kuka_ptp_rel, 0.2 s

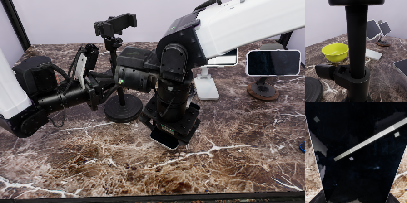R joints 74 123 95 -58 10 103, 168 -6 49, 18 2 -98, -53 -84 -11, 71. L joints -32 114 22 86 26 1, 303 121 103, 52 -85 -8, -85 -53 3, 16. Camera -157 32 435, 75 -1 -66, -2 -100 -1

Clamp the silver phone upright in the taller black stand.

R: PTP_REL {A1 2.86, A2 -3.71, A3 -5.67, A4 5.84, A5 6.21, A6 -5.58}
R: GRIP(55.2)
L: GRIP(0.0)
